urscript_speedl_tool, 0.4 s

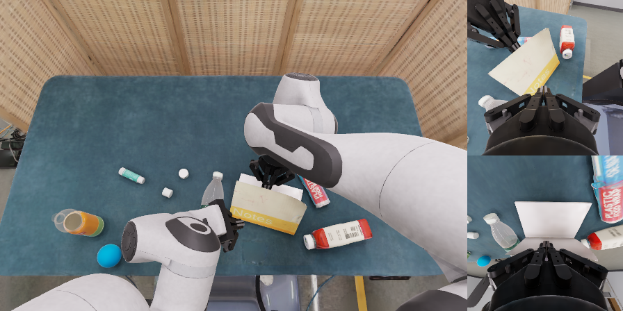R 96 743 187, -14 85 -51, 96 1 -27, 1. L 13 755 85, 60 78 18, 30 -2 -95, 1. Camera 857, 0 93 36, 100 0 0

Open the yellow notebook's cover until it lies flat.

speedl(in_tool([-0.118, 0.000, 0.042, 0.00, 0.00, 0.00]), a=5) # right
rq_move(255) # right
speedl(in_tool([-0.055, -0.142, -0.171, -0.15, -0.26, 0.23]), a=5) # left
rq_move(123) # left
